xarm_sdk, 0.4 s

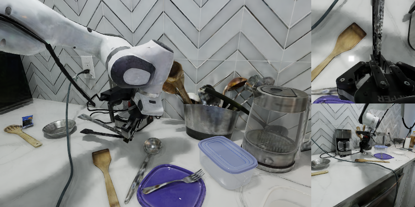R 642 -43 57, -6 40 -92, 99 15 0, 18. Camera 230 -418 399, 79 49 -36, 52 -85 -2
arm.set_servo_cartesian([641.9, -42.8, 56.9, -179.9, -23.6, 98.8])
arm.set_gripper_position(176)

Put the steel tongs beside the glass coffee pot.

arm.set_servo_cartesian([650.4, -31.7, 32.2, -179.9, -26.4, 97.6])
arm.set_gripper_position(1)
